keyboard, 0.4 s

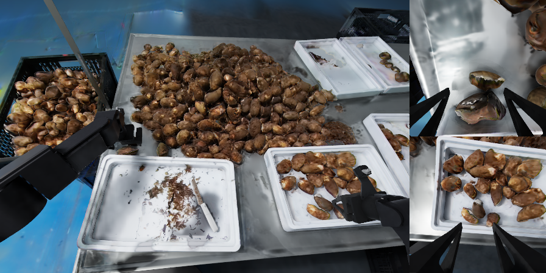R 465 571 158, -2 92 39, 98 -5 17, 58. L -246 692 390, 7 100 4, 99 -7 15, 99. Camera 714, 7 84 54, 100 -8 0

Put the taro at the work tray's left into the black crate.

L> d1 s2 x1
